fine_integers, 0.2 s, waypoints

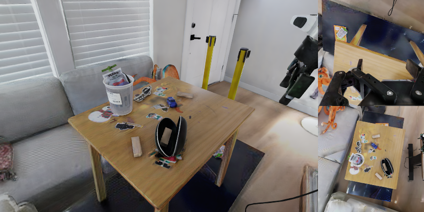R 307 -11 178, 21 -12 -97, -12 98 -14, 89. Camera 335 586 436, 48 -70 -53, -82 -57 1
30725,-1128,17750,-1998,29235,-1942,8860

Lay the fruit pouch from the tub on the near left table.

33475,-462,17875,-1998,29235,-1942,8860
